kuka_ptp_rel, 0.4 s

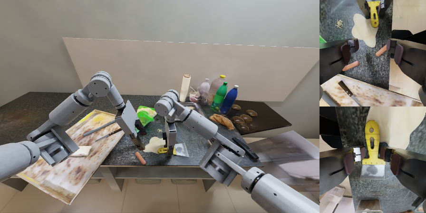R joints 159 -112 36 56 46 -114 148, 500 -87 13, 0 -4 -100, 100 5 0, 58. L joints -143 -87 140 -96 -58 106 18, 504 89 111, 0 -34 -94, -100 0 0, 102. Torso joints 306. Base. Camera 61 1 725, 80 -2 -60, 0 -100 4

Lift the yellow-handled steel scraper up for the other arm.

R: PTP_REL {A1 0.41, A2 -0.59, A3 -0.39, A4 -0.76, A5 0.12, A6 0.05, A7 -0.78}
R: GRIP(51.8)
L: GRIP(101.1)
